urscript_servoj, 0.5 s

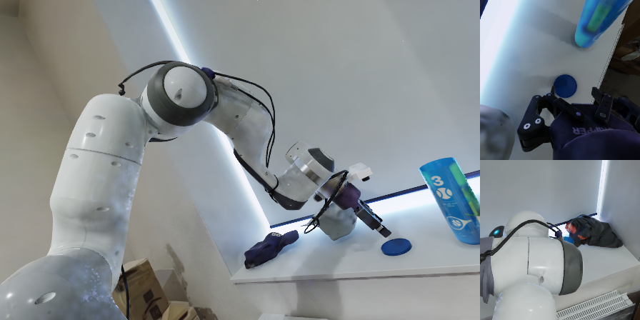R joints -18 36 16 -107 -51 147 -90, 673 -74 71, 21 -31 -93, -83 -56 0, 87. Camera 35 -463 410, 60 80 3, 72 -52 -45
servoj([-0.3116, 0.6343, 0.2714, -1.8717, -0.8831, 2.5739, -1.5630])
rq_move(1)

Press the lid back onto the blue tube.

servoj([-0.4693, 0.7513, 0.4516, -1.7223, -0.6001, 2.4274, -1.8982])
rq_move(0)
